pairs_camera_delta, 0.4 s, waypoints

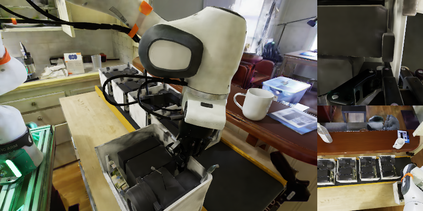R 62 154 428, -15 89 44, 82 -14 56, 8. Camera 496, 3 -87 -49

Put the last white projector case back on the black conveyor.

position x=+44 y=-37 z=+11 rotation rx=-1.6 ry=-27.2 rz=-14.4 grip=-8
